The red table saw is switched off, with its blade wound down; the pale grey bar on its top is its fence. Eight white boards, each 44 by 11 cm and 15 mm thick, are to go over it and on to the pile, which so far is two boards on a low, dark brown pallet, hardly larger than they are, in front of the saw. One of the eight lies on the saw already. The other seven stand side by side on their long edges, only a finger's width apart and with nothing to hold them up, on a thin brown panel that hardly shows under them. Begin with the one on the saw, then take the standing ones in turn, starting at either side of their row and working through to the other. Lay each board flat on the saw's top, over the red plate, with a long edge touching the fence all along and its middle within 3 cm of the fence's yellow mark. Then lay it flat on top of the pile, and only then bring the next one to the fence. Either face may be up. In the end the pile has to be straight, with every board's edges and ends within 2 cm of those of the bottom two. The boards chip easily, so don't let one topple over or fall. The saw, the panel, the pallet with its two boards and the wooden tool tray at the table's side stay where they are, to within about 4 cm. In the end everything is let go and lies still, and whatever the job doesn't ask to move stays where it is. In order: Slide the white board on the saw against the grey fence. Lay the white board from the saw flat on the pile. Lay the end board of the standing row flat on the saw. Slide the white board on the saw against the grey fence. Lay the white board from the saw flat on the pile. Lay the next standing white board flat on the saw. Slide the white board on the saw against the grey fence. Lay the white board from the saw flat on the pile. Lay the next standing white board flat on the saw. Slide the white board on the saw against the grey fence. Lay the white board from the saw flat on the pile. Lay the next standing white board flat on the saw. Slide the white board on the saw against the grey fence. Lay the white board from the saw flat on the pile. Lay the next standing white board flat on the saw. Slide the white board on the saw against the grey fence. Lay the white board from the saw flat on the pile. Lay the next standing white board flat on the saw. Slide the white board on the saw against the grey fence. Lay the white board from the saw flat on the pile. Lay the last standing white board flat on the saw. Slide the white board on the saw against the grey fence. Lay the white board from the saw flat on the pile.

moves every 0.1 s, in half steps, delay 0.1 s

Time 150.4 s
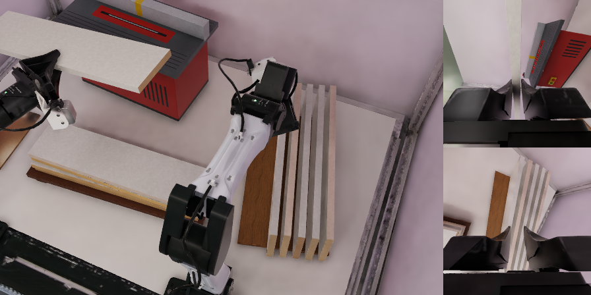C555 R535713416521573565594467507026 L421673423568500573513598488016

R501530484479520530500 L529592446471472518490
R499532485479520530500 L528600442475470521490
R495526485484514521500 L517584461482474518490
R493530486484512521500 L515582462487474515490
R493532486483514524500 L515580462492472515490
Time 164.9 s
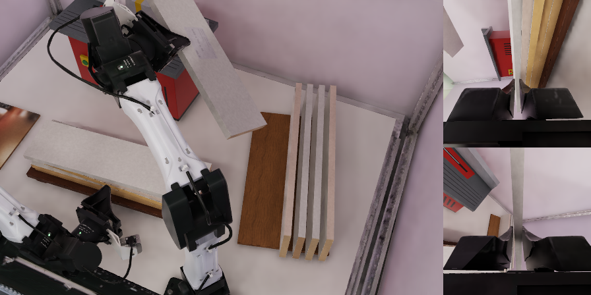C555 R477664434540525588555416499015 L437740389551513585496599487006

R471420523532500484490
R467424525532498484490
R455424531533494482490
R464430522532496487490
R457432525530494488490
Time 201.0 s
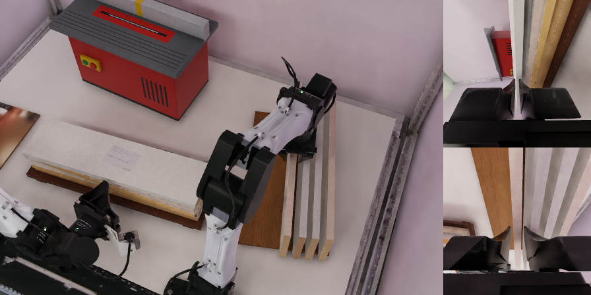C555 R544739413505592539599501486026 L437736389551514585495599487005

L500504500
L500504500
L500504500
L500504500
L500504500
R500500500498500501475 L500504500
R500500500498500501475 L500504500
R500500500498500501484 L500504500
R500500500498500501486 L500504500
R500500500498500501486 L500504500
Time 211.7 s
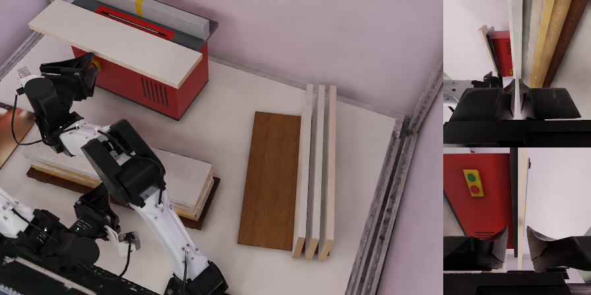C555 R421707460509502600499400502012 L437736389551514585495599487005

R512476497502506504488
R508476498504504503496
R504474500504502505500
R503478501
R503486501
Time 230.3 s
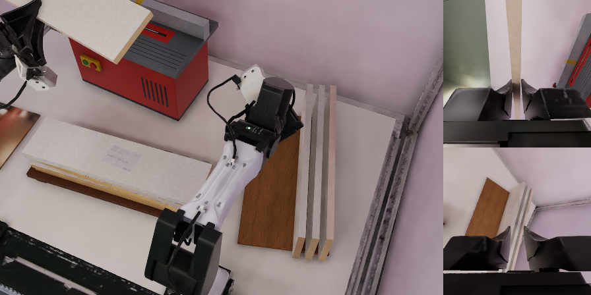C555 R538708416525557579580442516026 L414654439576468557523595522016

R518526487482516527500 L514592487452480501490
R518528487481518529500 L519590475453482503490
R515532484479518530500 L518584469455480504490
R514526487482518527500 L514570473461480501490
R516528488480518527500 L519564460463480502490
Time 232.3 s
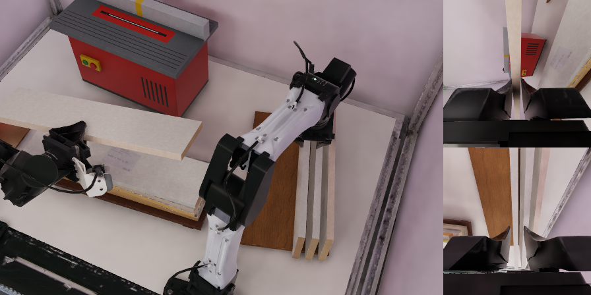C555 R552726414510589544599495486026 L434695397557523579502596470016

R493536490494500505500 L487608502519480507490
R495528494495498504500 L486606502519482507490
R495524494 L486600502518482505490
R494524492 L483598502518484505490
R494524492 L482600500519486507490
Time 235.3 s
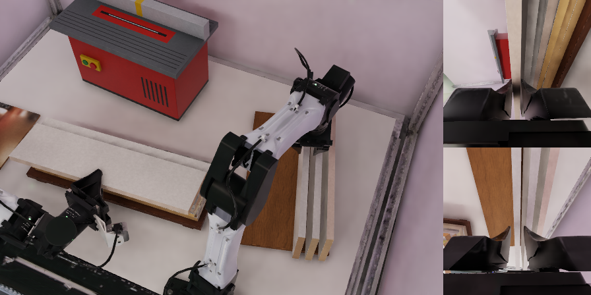C555 R551730413508590542599498487026 L434731393557513581496599487016

L500506500
L500506500
L502506499
L502506499
L502506499
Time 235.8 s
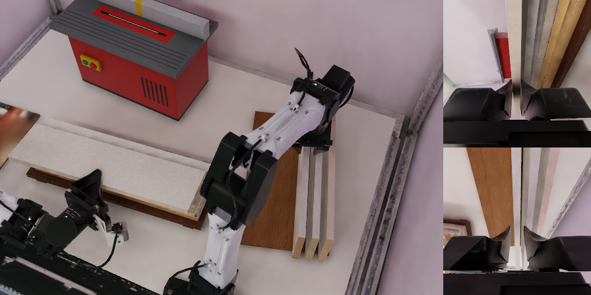C555 R551730413508590542599498487026 L434731393557513582496599487016

L502506499
L502506499
L504506498
L504504498
L504510498499504503538
L504516500499504503538
L504518500498504501533
L506518499
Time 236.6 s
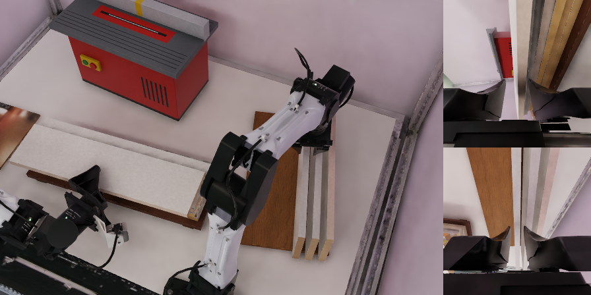C555 R551730413508590542599498487026 L433733393556513582495599487051

L505512497
L507506497
L507502492499504498500
L508498485
L509498469499498498500
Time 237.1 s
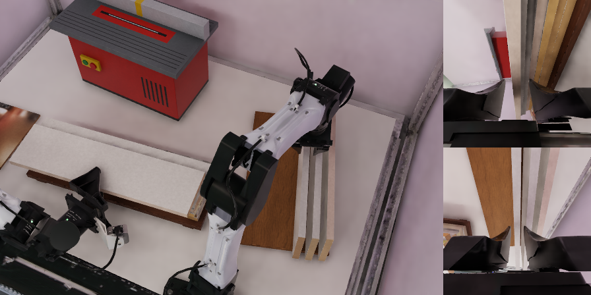C555 R551730413508590542599498487026 L433735393556514582495599487052

L511496453502496499500
L514492442502494499500
L510492442502490499500
L500494458503490501500
L493494472506490504500
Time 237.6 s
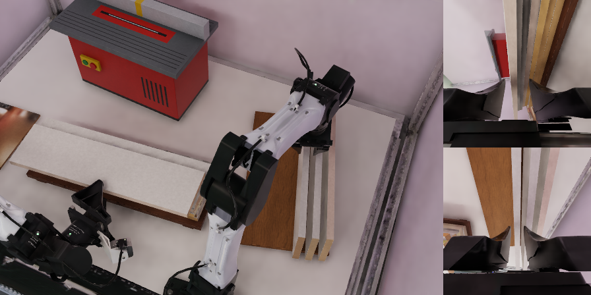C555 R551730413508590542599498487026 L436735384554515583497599484052

L484498490507494505460
L488498497509496505460
L495494498505498502466
L502488495506500499494
L508486498
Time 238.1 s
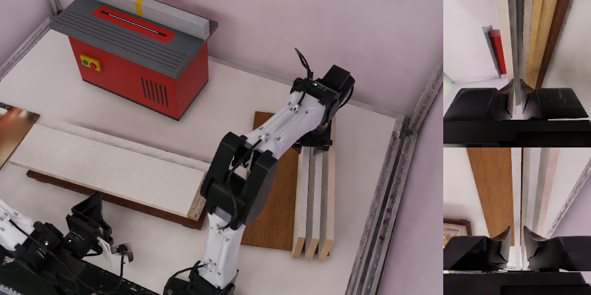C555 R551730413508590542599498487026 L434737383550516585494599485005

L512484501
L515480513
L515478526
L516470539
L524460546
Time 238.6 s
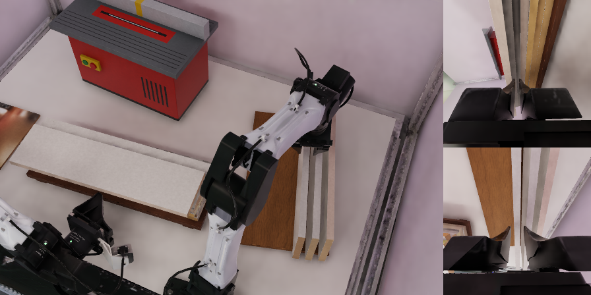C555 R551730413508590542599498487026 L434738385551515585492599488005

L529460546498502492500
L533464542499504494500
L530464539499504494500
L530462534499504494500
L526466525500504491500
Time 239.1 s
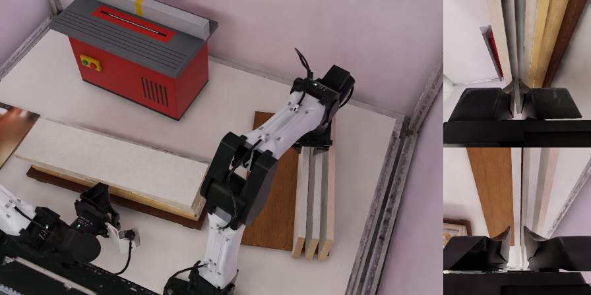C555 R551730413508590542599498487026 L437738393550516585492599487005

L519470517501504493500
R500502500 L515472513501502493500
R500506500 L511476510502502495500
R500516500497500504500 L511478510
R501522502495500504500 L511480508
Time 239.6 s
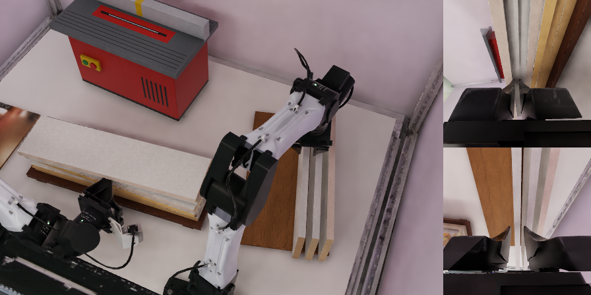C555 R551730412507591542599498487026 L438738394551515584493599486005

R502530504495500504500 L507478501
R500542504494500505500 L505478496
R500542504494500505500 L505478496
R503542507494500505500 L501474488
R505538511 L498470483
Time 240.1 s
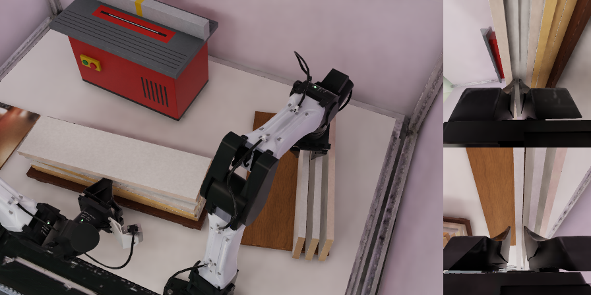C555 R550733411506592540599499487026 L438738394551515584493599486005

R506536513 L499466479
R505536511 L501460475501500493500
R505534511 L504458476499500489500
R503534512 L505456478499500489500
R504532513 L503458479499500489500
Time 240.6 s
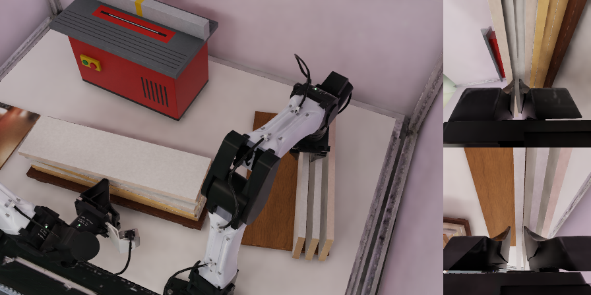C555 R550735411505592539599500487026 L436737392551515585491599488005

R504530513 L504460480499500489500
R506528513 L506462484497500490500
R505528511 L507464488497500490500
R505526511 L509464491497500490500
R505526511 L509464491499500489500
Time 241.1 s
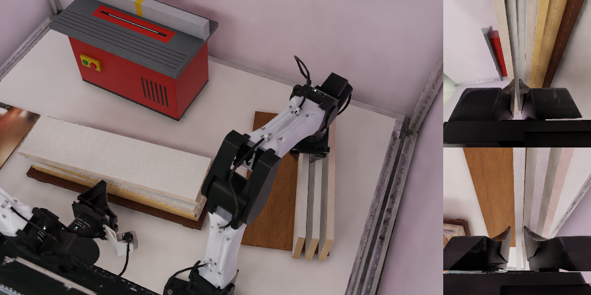C555 R551736411506592539599500487026 L436737390550516585491599487005

R504524509 L511464490499500489500
R503514505 L511464490499500489500
R502502504 L511468490500502491500
R501496502 L506478495
L504490498
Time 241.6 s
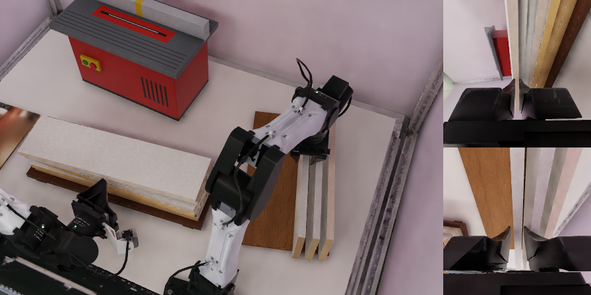C555 R551739412504592538599501486026 L437732389551514585496599486005

hold
hold
L498506501
L498506501
L496508502
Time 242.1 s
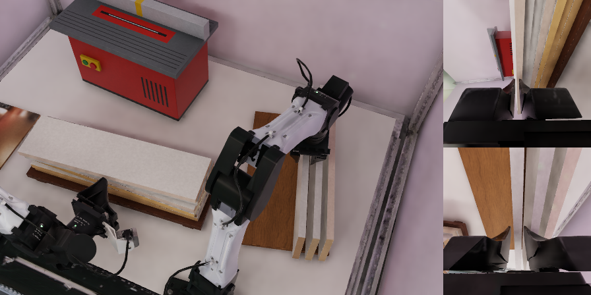C555 R551739412505592538599501486026 L437731389552513585496599487005

L496508502
L496508502
L496508502
L496508502
L498506501
L498506501
L500504500
L500504500
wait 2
R500498500500500500475
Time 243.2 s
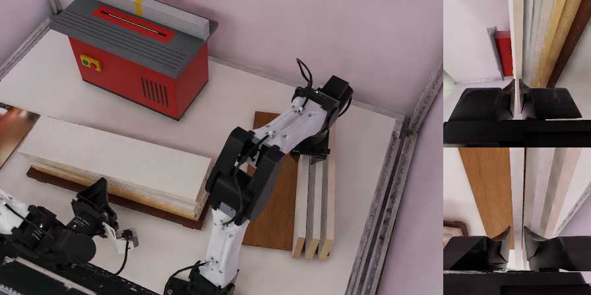C555 R551739412505592538599501486026 L437732389552513585496599487005

R500498500500500500475
R500498500500500500484
R500498500500500500486
R500498500500500500486
R500498500500500500486
R502492504502500499490
R503484507505500497490
R505464515510500493490
R507444523515500490490
R499408531524498482490
R491374537532498474490
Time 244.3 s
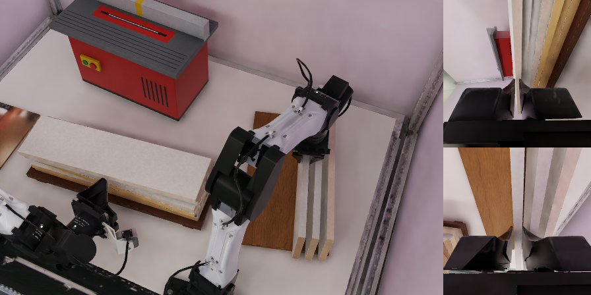C555 R551739412505592538599501486015 L437732389552513585495599487005

R473334537537496462490
R478352533535498466490
R474342528535498463490
R471342523534502459490
R464334517533504453490
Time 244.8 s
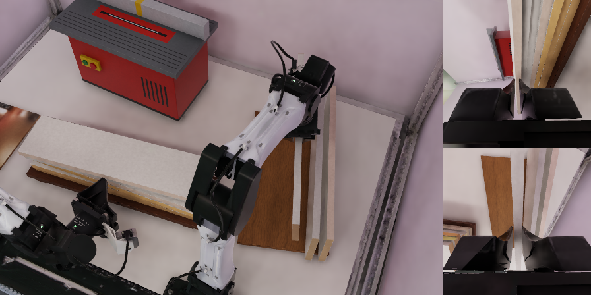C555 R544719416517585550599487489015 L437732389552513585495599488005

R475360517530504461490
R473344517536504459490
R475336517537506453490
R461324516538508446490
R470350517536506456490
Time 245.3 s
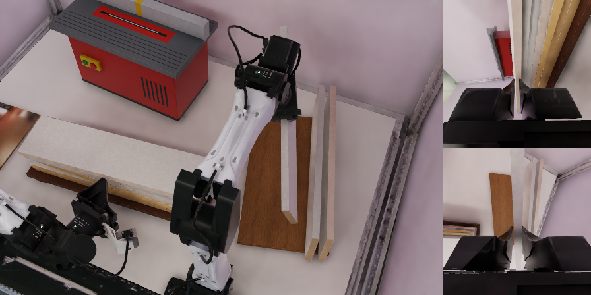C555 R533701417531575558594468491015 L437732389552513585495599488005

R465338515542506453490
R463338511543510451490
R451326513544512443490
R461350512541508456490
R454350511543508455490
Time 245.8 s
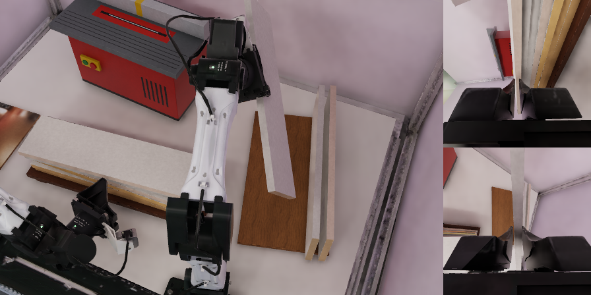C555 R517683421540560569586448495015 L437732389552513585495599488005

R452352507544510452490
R448354512544512448490
R434360520543504451490
R446370526543506455490
R481392520539514466490
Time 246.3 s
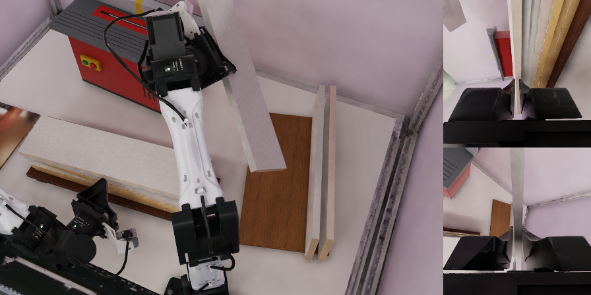C555 R501671423544543578573431497015 L437732389552513585495599487005

R477402526535512467490
R466408530534508470490
R448406534535504467490
R456414528533504475490
R455418531533504477490
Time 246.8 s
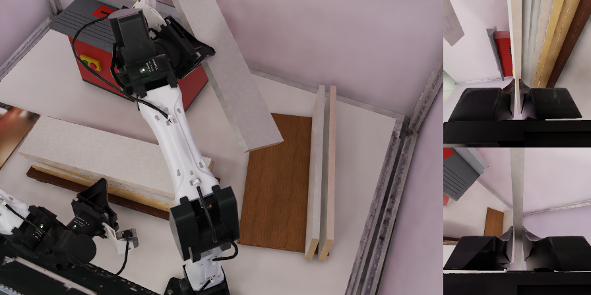C555 R491666427545532583561421497015 L437732389552513585495599487005

R456422532532504478490
R445422538533502475490
R453430531531502481490
R449434533530498483490
R449436533530498483490
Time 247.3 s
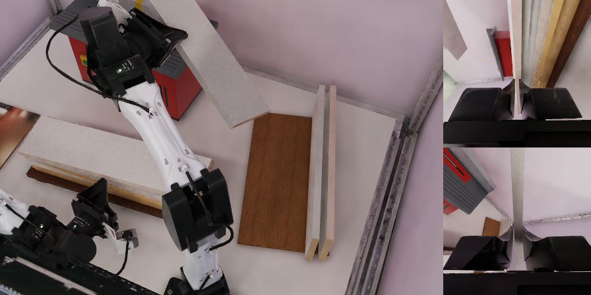C555 R477662435539520590549413498015 L437732389552513585495599487005

R441440539529496482490
R449448533526498485490
R444456536524496486490
R442454537524494486490
R434450543527490487490
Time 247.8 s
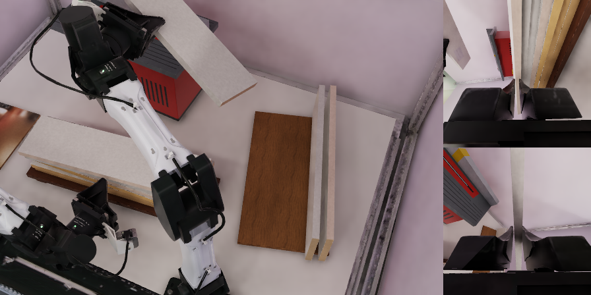C555 R466660442534512593538407498015 L437732389552513585495599487005

R445450533527492491490
R440450538527490491490
R436442537530488492490
R428438544532484493490
R439434534530486499490
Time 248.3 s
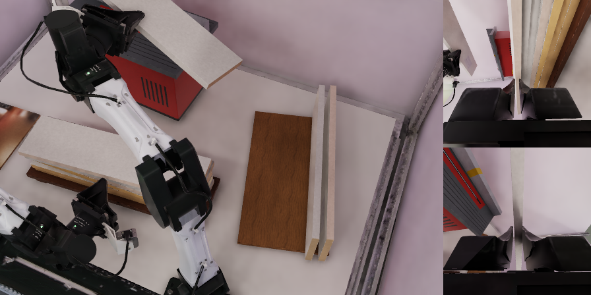C555 R453664451527507596526403499015 L437732389552513585495599487005

R436436533530484499490
R436434533533486500490
R432434539535484499490
R445432529533488504490
R447448528530488503490
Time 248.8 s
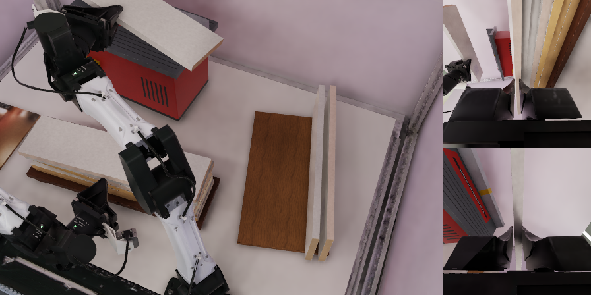C555 R441669460518503598517401499015 L437732389552513585495599487005

R448456525530488503490
R457450521532490507490
R463462516532492507490
R471472509531494509490
R480474501532494511490
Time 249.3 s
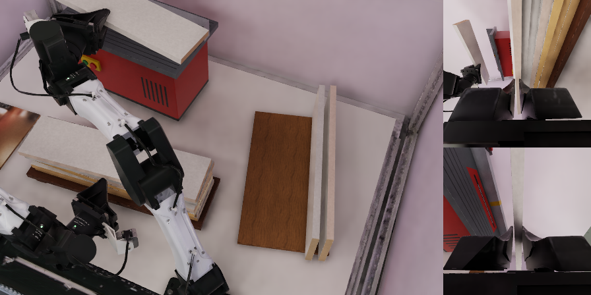C555 R434676466513501599511401500015 L437732389552513585495599487005

R488488497530496512490
R489500496528498511490
R490504498525498510490
R488506499524498508490
R489506496521498507490
